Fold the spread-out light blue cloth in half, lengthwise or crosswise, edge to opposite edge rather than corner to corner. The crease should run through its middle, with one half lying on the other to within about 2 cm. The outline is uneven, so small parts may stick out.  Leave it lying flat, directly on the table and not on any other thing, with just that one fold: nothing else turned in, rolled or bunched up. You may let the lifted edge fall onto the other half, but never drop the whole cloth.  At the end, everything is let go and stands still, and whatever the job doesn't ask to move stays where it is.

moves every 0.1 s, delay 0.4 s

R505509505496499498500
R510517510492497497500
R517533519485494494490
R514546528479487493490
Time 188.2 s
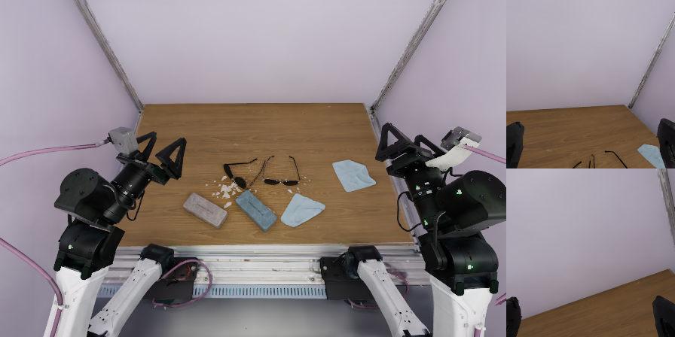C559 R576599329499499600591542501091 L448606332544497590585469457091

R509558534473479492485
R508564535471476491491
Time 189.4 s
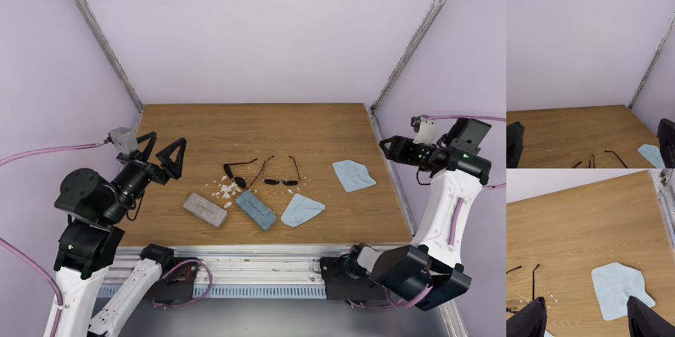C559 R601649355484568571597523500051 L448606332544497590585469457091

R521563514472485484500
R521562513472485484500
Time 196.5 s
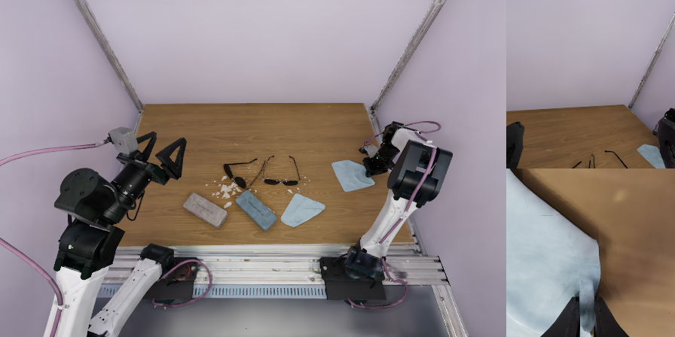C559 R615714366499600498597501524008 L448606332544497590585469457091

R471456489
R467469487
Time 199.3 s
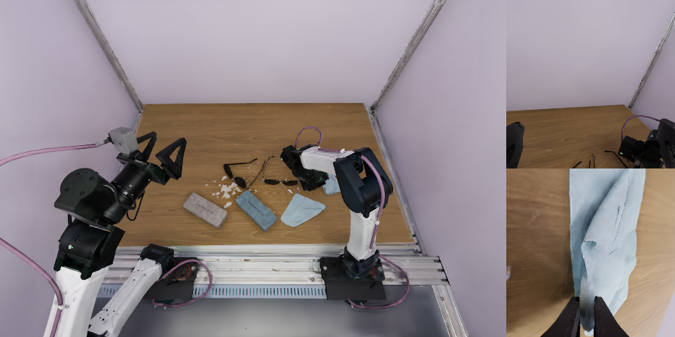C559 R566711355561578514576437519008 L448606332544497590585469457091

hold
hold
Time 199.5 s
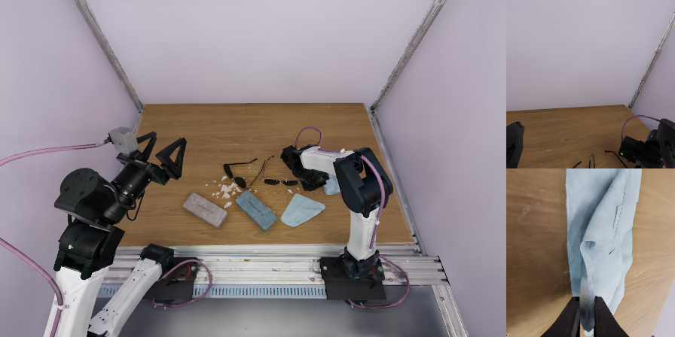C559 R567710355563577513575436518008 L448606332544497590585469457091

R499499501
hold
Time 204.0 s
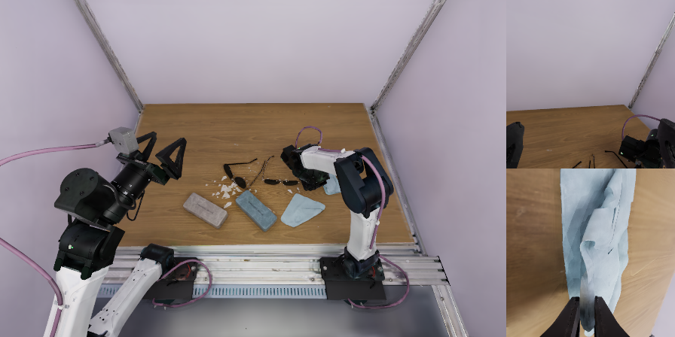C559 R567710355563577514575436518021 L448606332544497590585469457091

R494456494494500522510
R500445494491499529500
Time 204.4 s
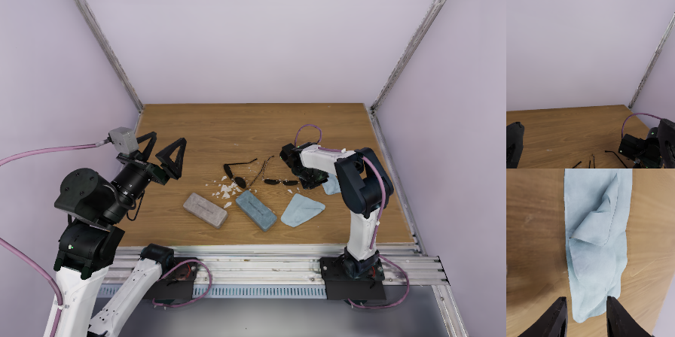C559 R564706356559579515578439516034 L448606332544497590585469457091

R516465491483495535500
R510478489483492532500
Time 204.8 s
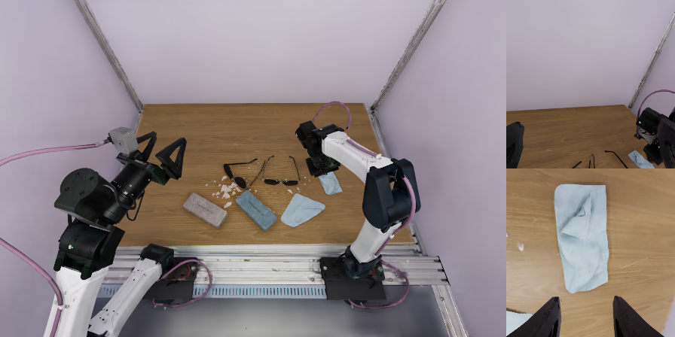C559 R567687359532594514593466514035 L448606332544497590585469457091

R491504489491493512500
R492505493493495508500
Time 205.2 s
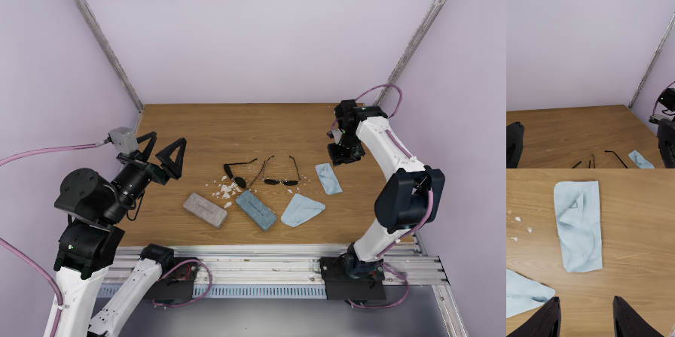C559 R573679358507600505598492518035 L448606332544497590585469457091

R498506498496499502500
R499507499496499502500
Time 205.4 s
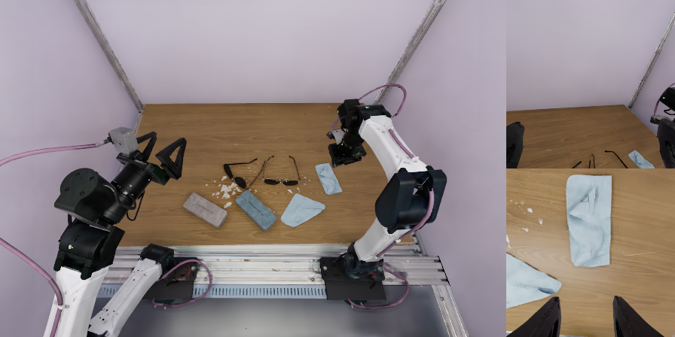C559 R571679357503600504598496521035 L448606332544497590585469457091

R499506499496500501500
R500505499
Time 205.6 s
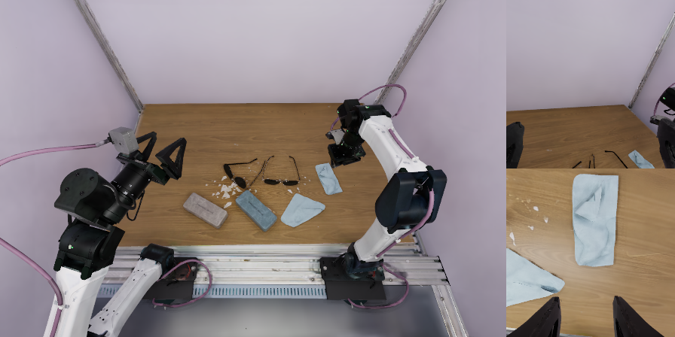C559 R571679357502600504598497522035 L448606332544497590585469457091

R500502500
hold
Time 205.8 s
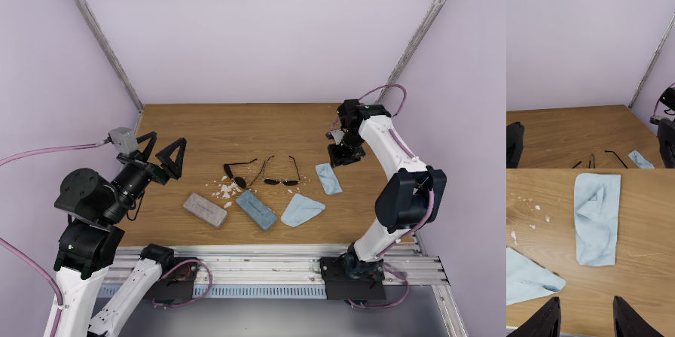C559 R570679357501600502597498523035 L448606332544497590585469457091

hold
hold
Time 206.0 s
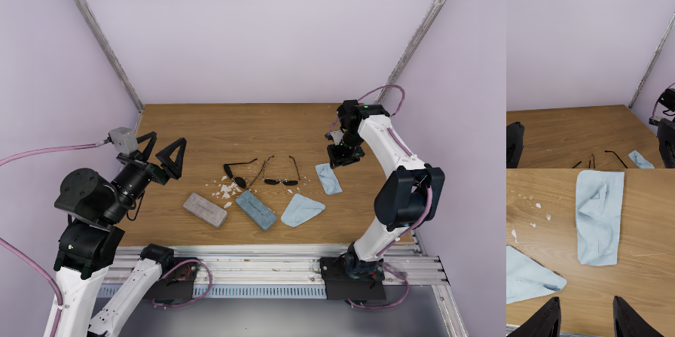C559 R570680357501600500597499523035 L448606332544497590585469457091

hold
hold
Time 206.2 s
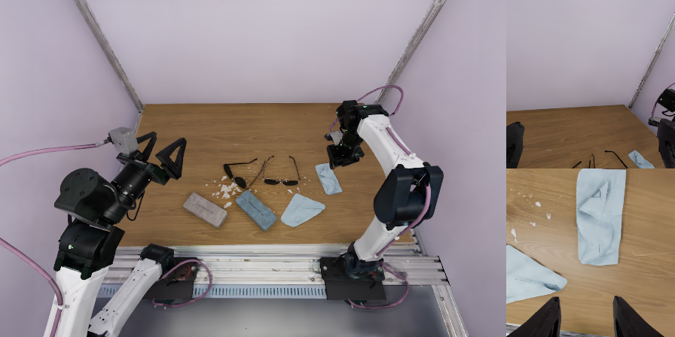C559 R570680357500600500597500523035 L448606332544497590585469457091

hold
hold
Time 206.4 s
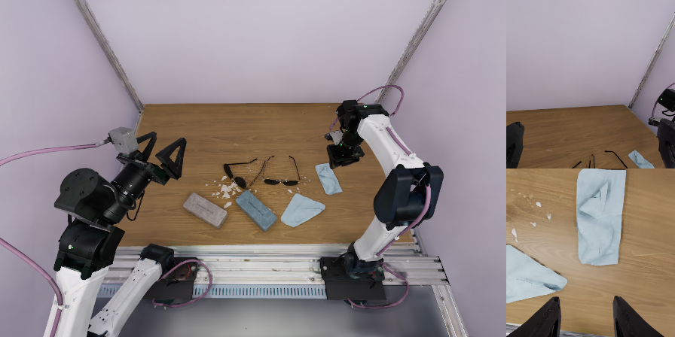C559 R570680357500600500597500523035 L448606332544497590585469457091

hold
hold
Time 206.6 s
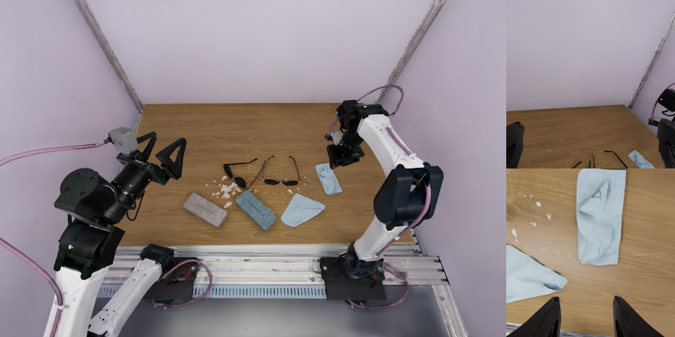C559 R570680357500600500597500523035 L448606332544497590585469457091

hold
hold
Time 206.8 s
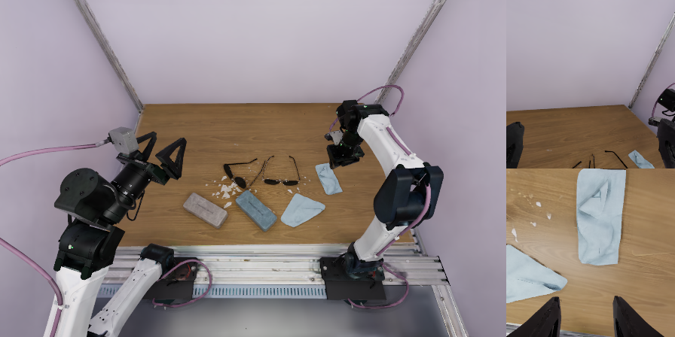C559 R570680357500600500597500523035 L448606332544497590585469457091

hold
hold
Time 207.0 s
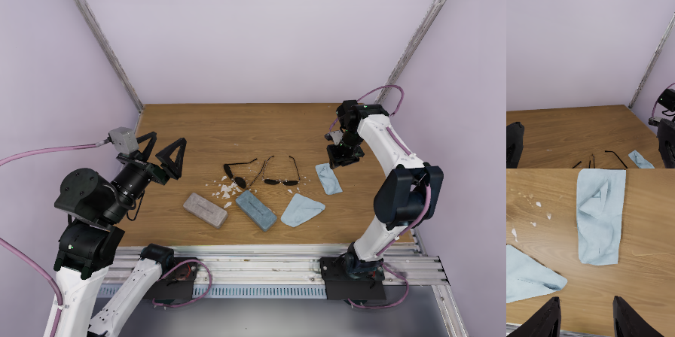C559 R570680357500600500597500523035 L448606332544497590585469457091

hold
hold
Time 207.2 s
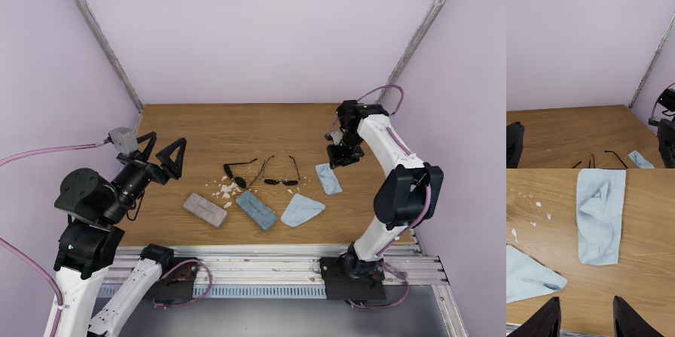C559 R570680357500600500597500523035 L448606332544497590585469457091

done
